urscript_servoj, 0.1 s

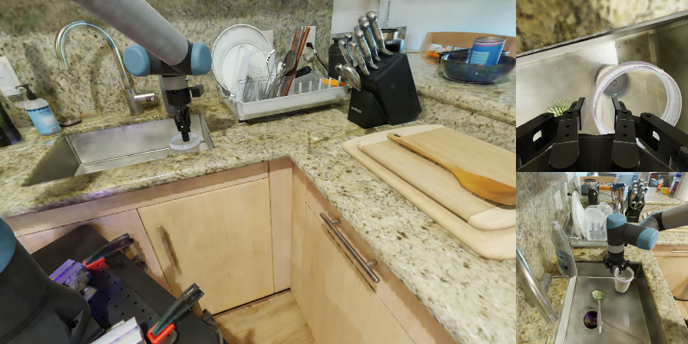R joints -164 -58 93 -119 -92 67, 565 295 151, -7 -7 -100, -77 -63 10, 30. Camera 64 -405 509, 66 52 -54, 59 -81 -6
servoj([-2.8566, -1.0172, 1.6154, -2.0778, -1.6100, 1.1705])
rq_move(165)

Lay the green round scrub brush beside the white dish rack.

servoj([-2.8561, -1.0496, 1.5897, -2.0262, -1.6100, 1.1711])
rq_move(166)
